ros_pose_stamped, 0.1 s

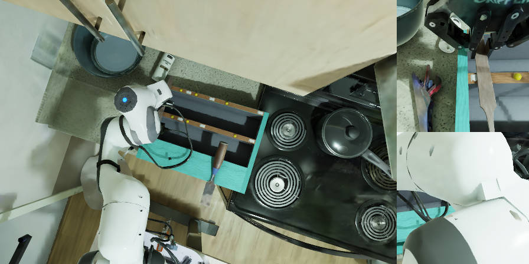R 712 201 120, 21 -12 -97, 6 -99 14, 22. Camera 597 6 1172, 4 2 -100, 35 -94 0
pose: {position: {x: 0.7122, y: 0.2011, z: 0.1202}, orientation: {x: 0.992, y: 0.038, z: 0.102, w: 0.064}}
gripper: {position: 0.0219}

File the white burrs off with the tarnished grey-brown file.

pose: {position: {x: 0.6866, y: 0.1982, z: 0.1162}, orientation: {x: 0.991, y: 0.034, z: 0.107, w: 0.067}}
gripper: {position: 0.0000}
